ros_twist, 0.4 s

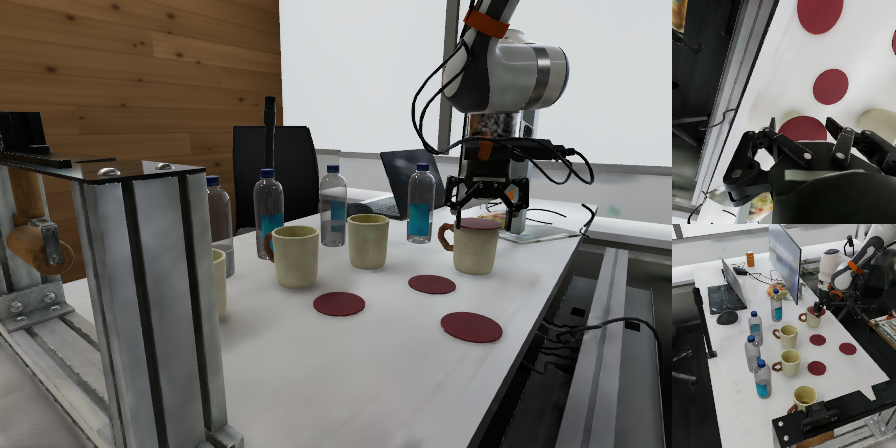R 384 -333 103, 0 0 -100, 89 45 0, 88. Camera 169 416 303, 59 -77 -25, -79 -61 0

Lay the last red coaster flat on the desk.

twist: {linear: {x: 0.001, y: -0.001, z: 0.000}, angular: {x: 0.00, y: 0.00, z: 0.00}}
gripper: {position: 0.089}
